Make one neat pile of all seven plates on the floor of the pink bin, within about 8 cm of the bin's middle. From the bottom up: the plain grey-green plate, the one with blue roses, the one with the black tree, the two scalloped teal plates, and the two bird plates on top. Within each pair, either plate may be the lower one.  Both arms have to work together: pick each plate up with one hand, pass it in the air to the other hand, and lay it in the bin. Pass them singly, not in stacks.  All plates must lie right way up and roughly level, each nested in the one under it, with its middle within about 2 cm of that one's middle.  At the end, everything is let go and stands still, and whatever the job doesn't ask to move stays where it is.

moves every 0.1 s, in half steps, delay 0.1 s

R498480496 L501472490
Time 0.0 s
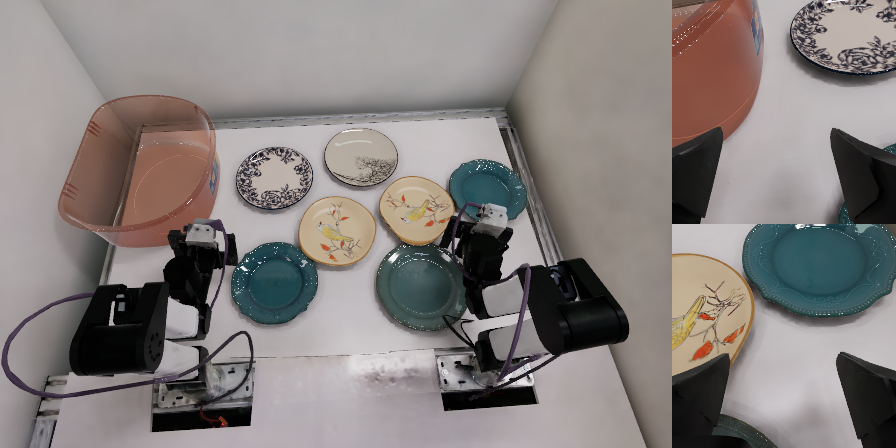C561 R584720369520528594598501479087 L428713361498517599599512500087

R499458492 L502442480
R490420477500498496500 L502412476498500480500
R478390466499496490500 L504408478489500461500
R453426436486486469490 L509442487471504434494
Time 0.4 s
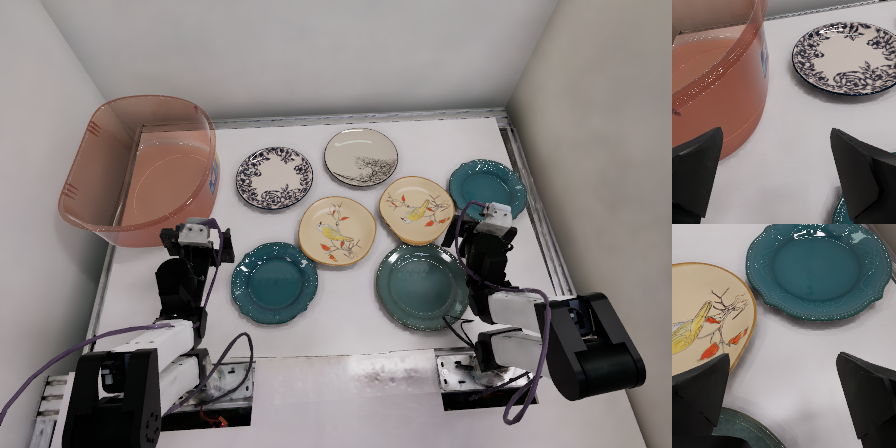C561 R582709367517523596598503482087 L428695358499506600600509501087

R439478407472484448490 L511470489458506417494
R431546378458482425483 L519488485453510404491
R440568367455484408490 L527474484459512399495
R452550370467488401484 L531450486468512397493
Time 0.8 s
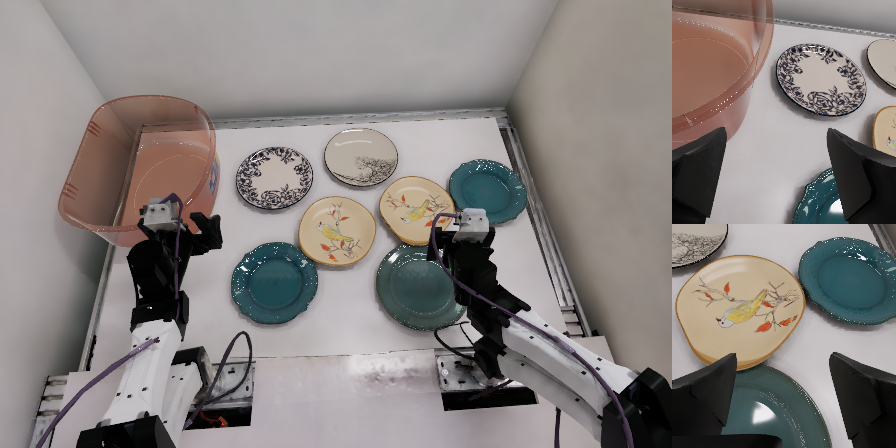C561 R563708352500532595598479507069 L426689358504521598596471503078

R459522379481490404491 L533432488474512398500
R460510387491492409484 L533422490478510398493
R462506389496490413490 L535416491480510398500
R458498393500486420484 L533414490480510396493
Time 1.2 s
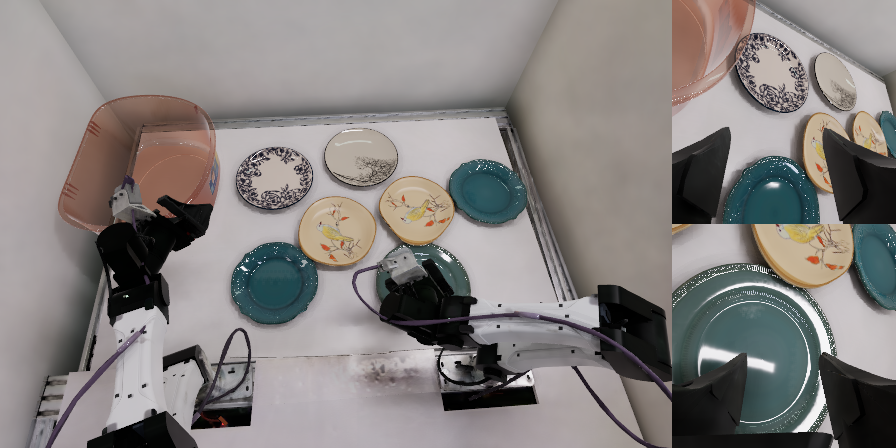C561 R547717331502548588572439532051 L428679357515526595574433506071

R452490396499482428490 L531410490480510396500
R449486408499482436484 L527414490483508404494
R452490412493482439490 L527414488486508415500
R473488438494486449493 L523428490489508435500
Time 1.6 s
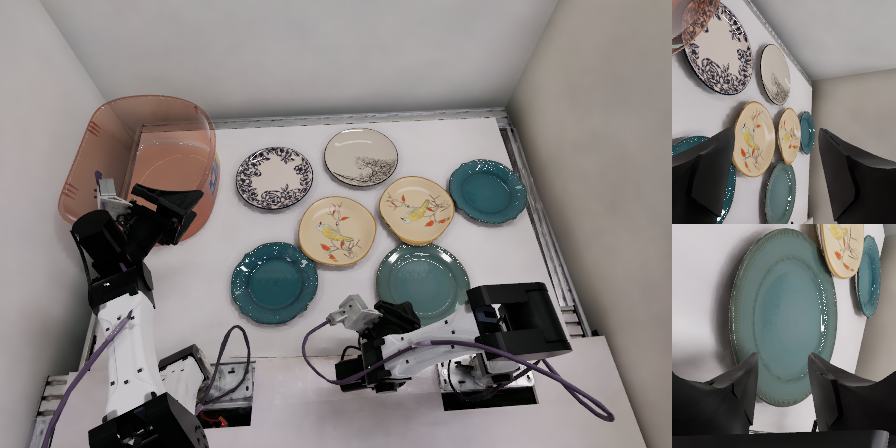C561 R535720314505549587544421542033 L430670356528525593536408514065

R487484457495490460500 L517440493492508449500
R505478480500496470500 L512456495496506470500
R510476495502498478500 L508466497499504482500
R512476501503498482500 L504472496501504490500
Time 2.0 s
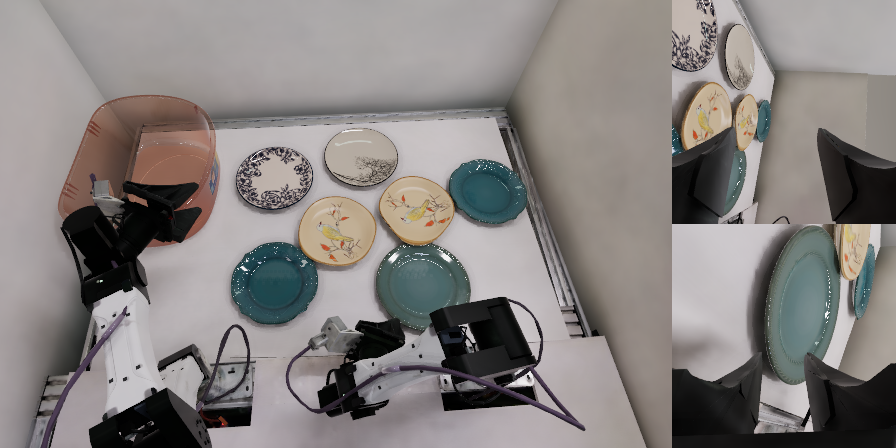C561 R532721308508552585533418547033 L431666356534523591518403518065

R510478503505496486500 L502472498504504496500
R508478503505496488500 L502474498
R508478503505496488500 L502474500
R506480502505496490500 L500476500
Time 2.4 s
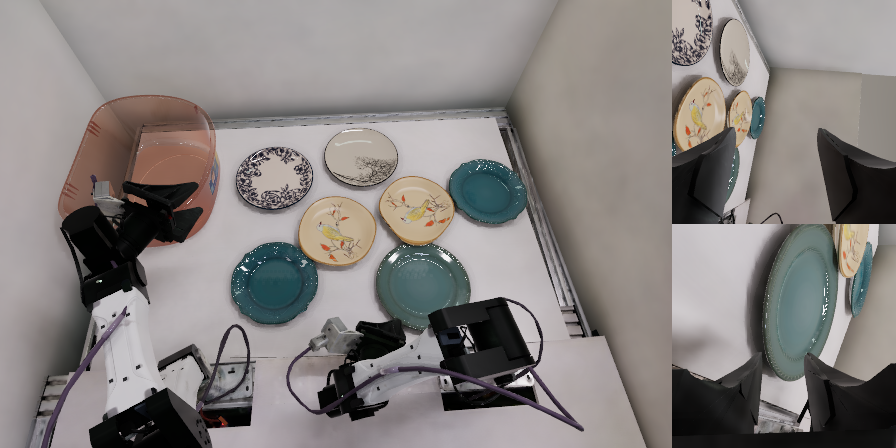C561 R533720308510552585530417547033 L432664356535523591516403518065

R504482504505498492500 L500484500
R502488504504498496500 L500494500
R500492504
R500496504
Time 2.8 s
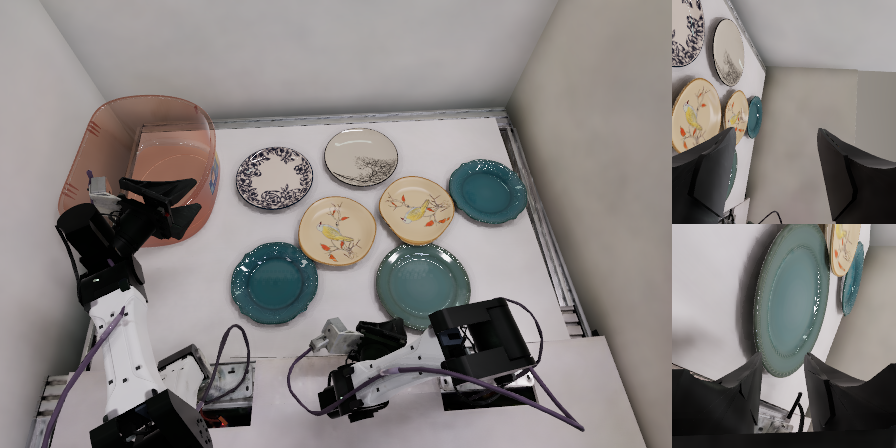C561 R533718308511550586527416546033 L432662356536521591516403516065

R498498504
R496500502
R496500502
R496500502
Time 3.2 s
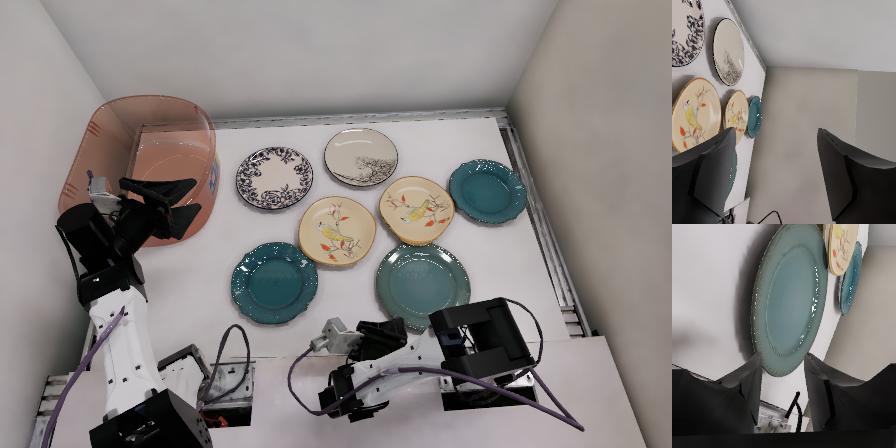C561 R533718308511550586527415546033 L432662356536521591516403516065

hold
hold
hold
hold
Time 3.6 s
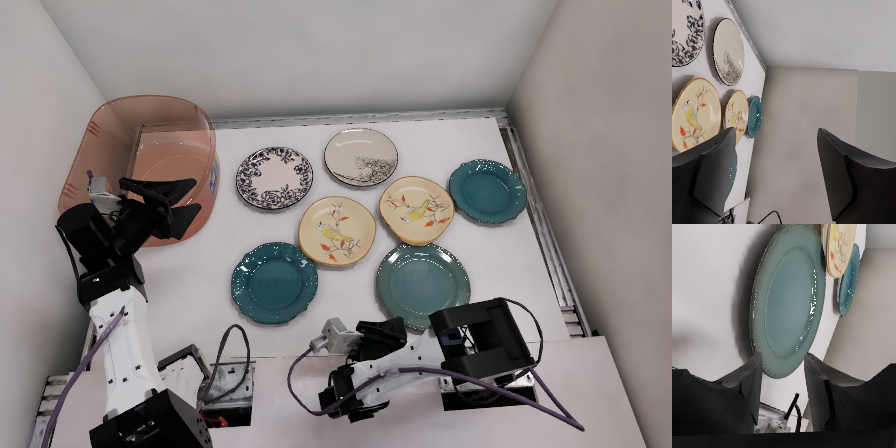C561 R533718309510549586527415545033 L432662356536521591516403516065

R506514502
R514528503
R526552506
R539570511
R531572508
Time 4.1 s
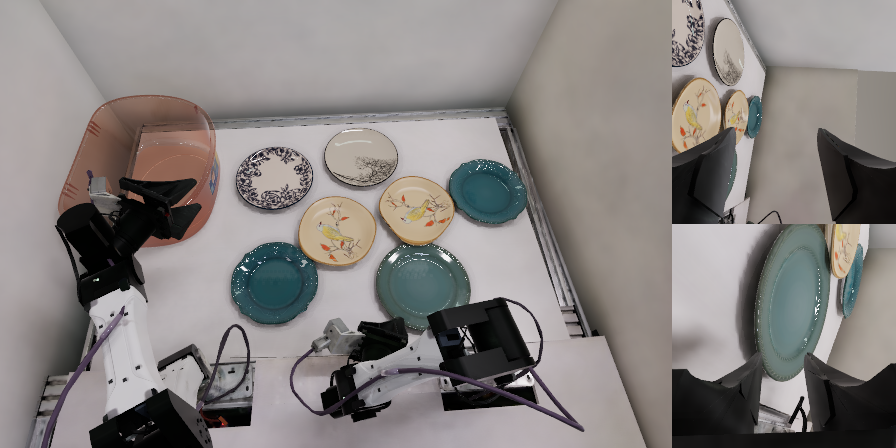C561 R536722309510549587526415545033 L432662356536521591516403516065

R518564503
R502548500
R500536500
R508524507
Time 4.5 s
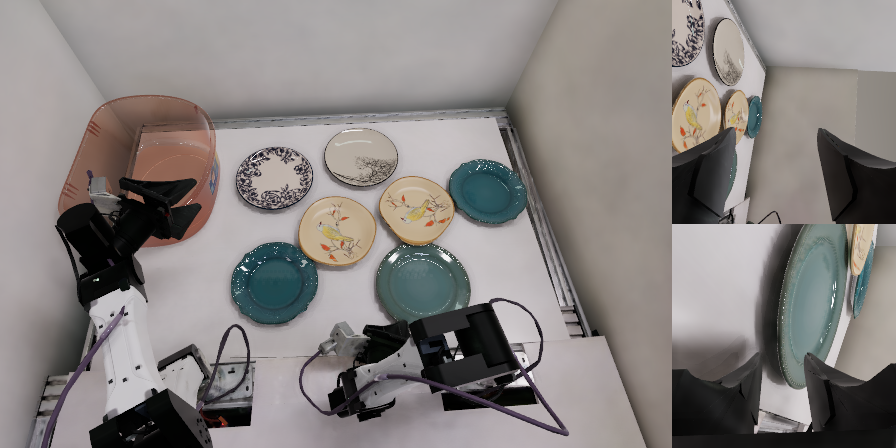C561 R537730310510549586527415545033 L432662356536521591516403516065

R515518513
R526518528
R533518539
R531516544
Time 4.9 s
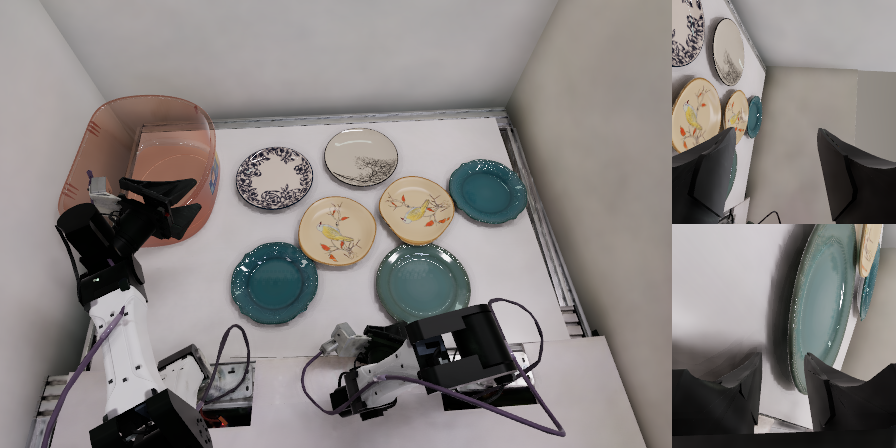C561 R539732312509548587525414544032 L432662356536521591516403516065

R523518538
R506518521496502506500
R499518508493502508500
R498516502493504510493
